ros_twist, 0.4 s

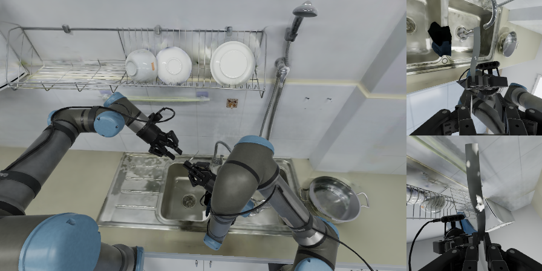R 386 59 422, 47 84 27, -36 46 -81, 11. L 390 99 486, -18 -68 -71, 14 -73 67, 39. Camera -104 -39 1162, 67 4 -75, 5 -100 0

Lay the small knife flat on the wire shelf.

right_twist: {linear: {x: 0.000, y: 0.000, z: 0.000}, angular: {x: 0.00, y: 0.00, z: 0.00}}
right_gripper: {position: 0.000}
left_twist: {linear: {x: 0.132, y: -0.042, z: -0.134}, angular: {x: -0.55, y: 0.16, z: 0.24}}
left_gripper: {position: 0.037}
